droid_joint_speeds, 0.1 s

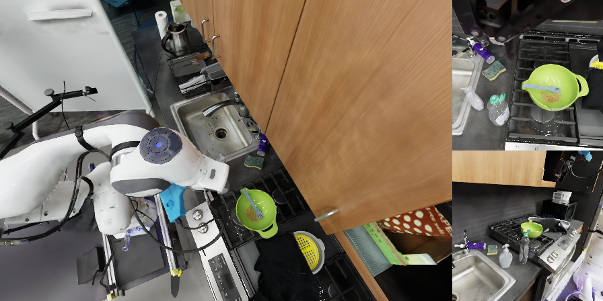R joints -2 -49 -15 -139 -9 103 -19, 331 -129 689, 22 1 -98, 10 -99 2, 89. Camera 293 -342 1357, 17 42 -89, 93 -37 0

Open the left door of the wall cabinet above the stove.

[0.02, 0.08, -0.28, 0.01, 0.09, 0.48, -0.13, 0.01]
